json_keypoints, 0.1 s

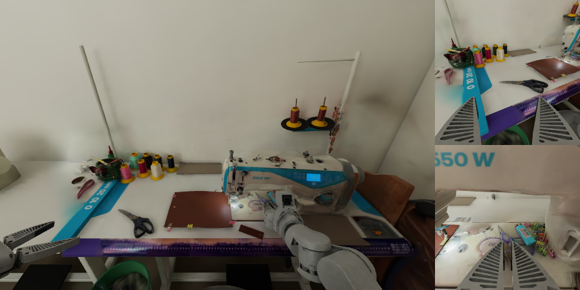R 409 -186 37, 88 0 -47, 1 -100 0, 14. L 230 489 109, 80 -37 -47, -42 -91 0, 119. Base. Camera -123 24 582, 89 0 -45, 0 -100 0
{"right": {"points": [303.1, -186.8, 93.9, 408.6, -169.2, 36.8, 408.8, -203.3, 36.9]}, "left": {"points": [133.9, 533.1, 165.4, 201.4, 425.8, 109.5, 259.1, 551.7, 108.9]}, "base": [0.0, 0.0, 0.000]}

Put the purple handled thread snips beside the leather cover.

{"right": {"points": [304.0, -199.8, 101.7, 407.1, -156.9, 45.9, 412.4, -224.9, 45.2]}, "left": {"points": [134.0, 533.3, 165.4, 201.3, 425.7, 109.4, 259.2, 552.2, 108.9]}, "base": [-0.2, 0.2, 0.000]}
